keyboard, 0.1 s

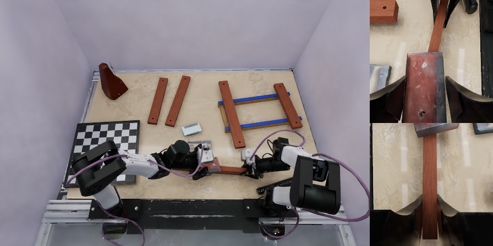R 213 934 307, -82 56 8, 9 -1 100, 20. L 67 897 321, 89 45 13, 13 3 -99, 62. Camera 963, -3 86 51, 100 3 0

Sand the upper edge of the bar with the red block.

R> x20 L> d12 s1 e1 x41
